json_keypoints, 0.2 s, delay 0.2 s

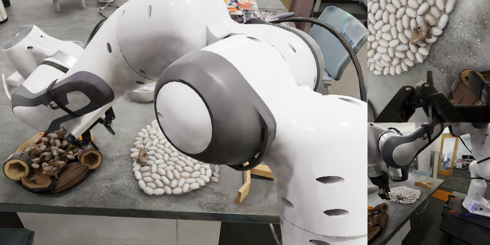R 505 404 119, 18 -30 -94, -69 65 -33, 55. Camera -124 199 717, 76 -1 -65, 0 -100 1
{"arm": {"points": [483.5, 439.3, 231.3, 530.5, 379.6, 131.2, 479.1, 427.9, 106.2]}}

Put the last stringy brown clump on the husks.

{"arm": {"points": [464.8, 366.6, 197.3, 521.1, 298.5, 107.8, 464.6, 336.3, 75.3]}}
